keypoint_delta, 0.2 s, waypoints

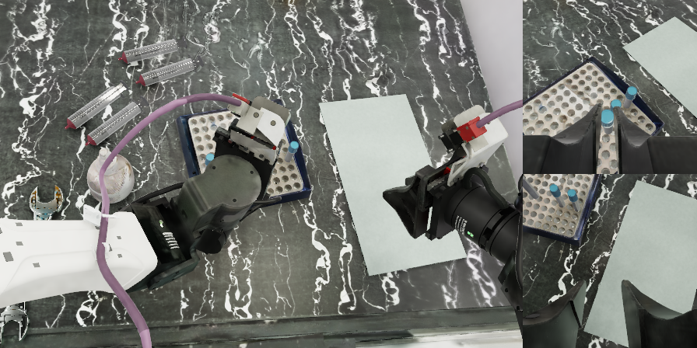R 267 538 236, -45 51 73, 85 0 52, 36. L 88 571 304, 45 21 87, 89 -6 -45, 14. Camera 703, 13 90 41, 99 -14 0

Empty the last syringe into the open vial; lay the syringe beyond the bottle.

R500500500503500502496500498 L490519505475505511498502497
